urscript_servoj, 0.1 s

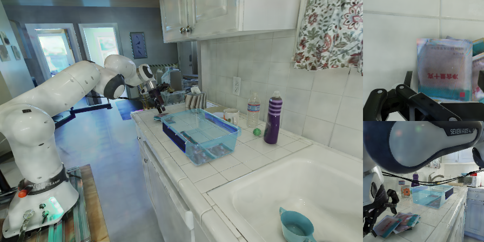R joints 23 65 34 -47 -55 88 -123, 643 373 32, 10 -45 -89, -10 -89 44, 88. Camera 156 -695 438, 47 79 -38, 84 -53 -7
servoj([0.4096, 1.1343, 0.5997, -0.8270, -0.9552, 1.5345, -2.1507])
rq_move(1)

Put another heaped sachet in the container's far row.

servoj([0.4086, 1.1380, 0.6015, -0.8201, -0.9472, 1.5281, -2.1522])
rq_move(0)
